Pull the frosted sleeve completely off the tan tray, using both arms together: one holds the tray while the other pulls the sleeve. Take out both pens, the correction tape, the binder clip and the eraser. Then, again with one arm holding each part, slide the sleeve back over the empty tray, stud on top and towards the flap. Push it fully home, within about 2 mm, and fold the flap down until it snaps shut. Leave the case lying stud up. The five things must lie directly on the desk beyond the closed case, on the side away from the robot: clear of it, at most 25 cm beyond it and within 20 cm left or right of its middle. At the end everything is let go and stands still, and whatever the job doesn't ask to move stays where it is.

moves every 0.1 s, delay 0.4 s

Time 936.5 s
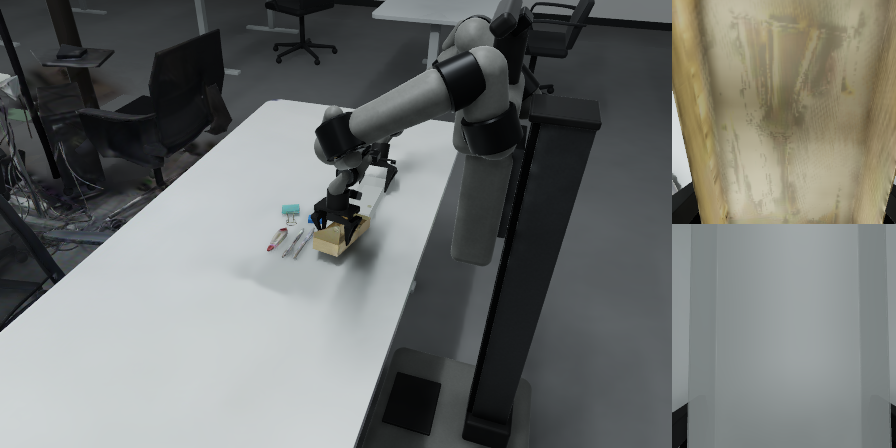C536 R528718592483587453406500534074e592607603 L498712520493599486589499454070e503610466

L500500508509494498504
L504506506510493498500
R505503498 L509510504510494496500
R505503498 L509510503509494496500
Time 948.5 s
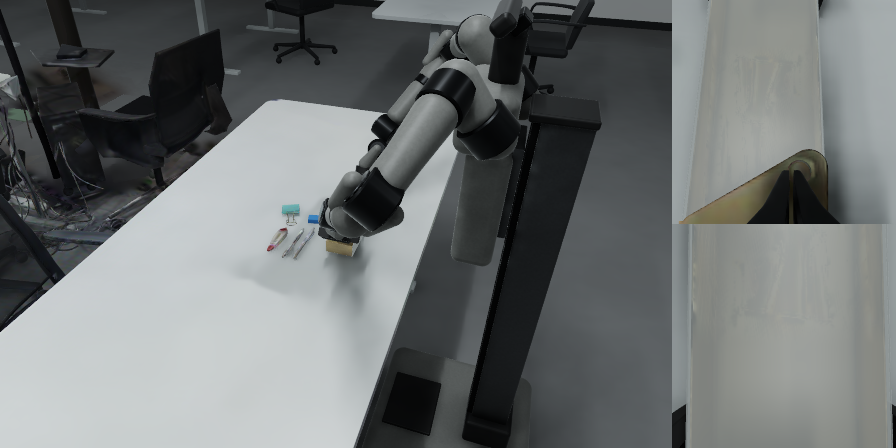C536 R515719556483587453406500534074e582613602 L508708524524571567594499467002e514618425

L498505499
L498505498
L499504498
L499504498
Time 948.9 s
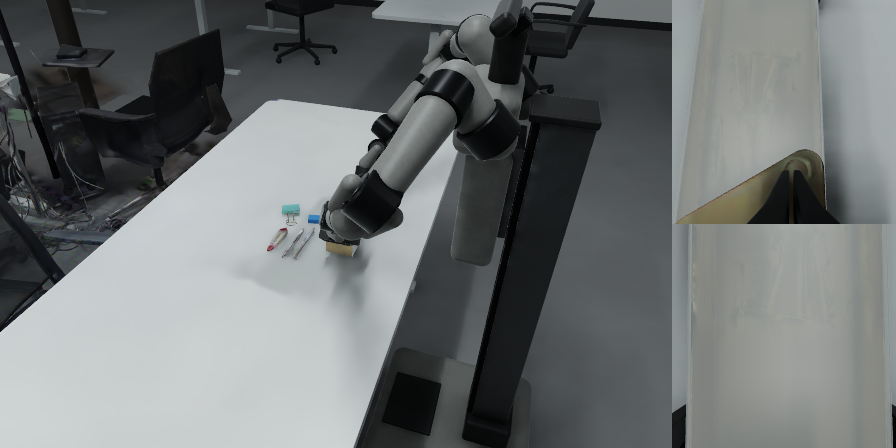C536 R515719556483587453406500534074e582613602 L508710524525571566594498467002e514619426

L499504498
L499504498
L499504498
L499503499
L499504498
R500500500500500500516 L498491498499500501540
R500500500500500500516 L498478498499500502540
R500485500500500500512 L490462497494500503540
R499469501 L478451496489500506540
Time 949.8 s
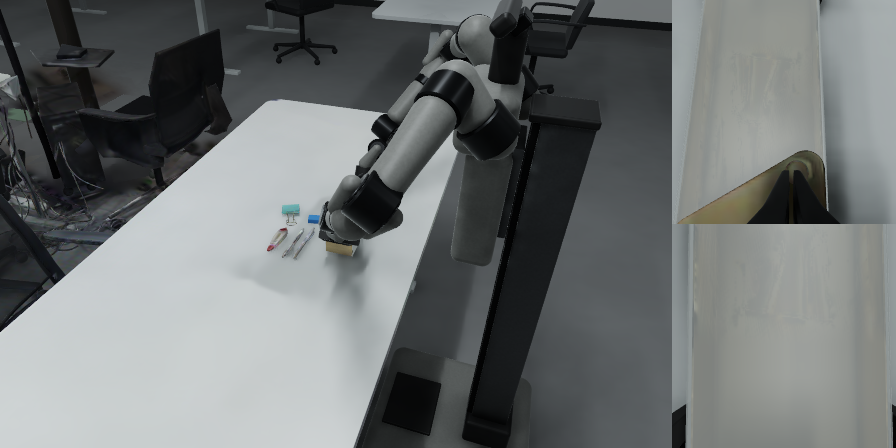C536 R515719556483587453406500534074e582613602 L508710524525570567594499467002e514619426

R499458505 L474446497486501507540
R498456514 L474444498487501508528
R502457517 L474445498487501508512
R504456519 L476445498486501507500
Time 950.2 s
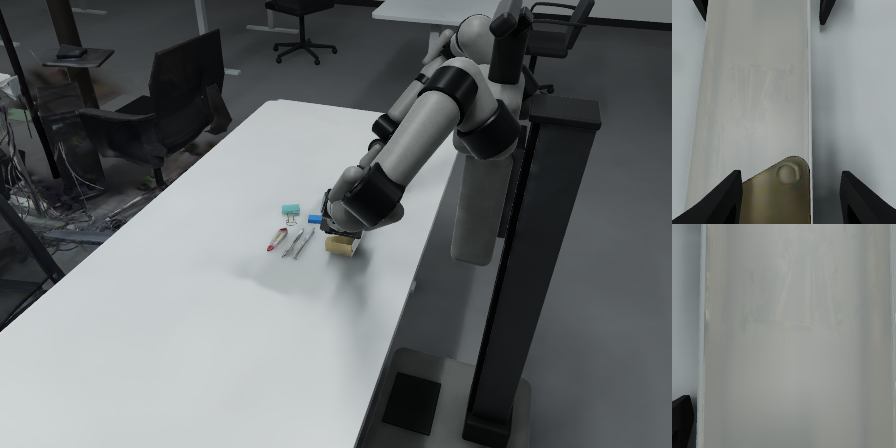C536 R516716554484586452406500533089e583611602 L508702524524574563594497467054e514613425

R503466517 L484464500492500505500
R501477512 L495482504499501503500
R500484507 L501498500
R500486503
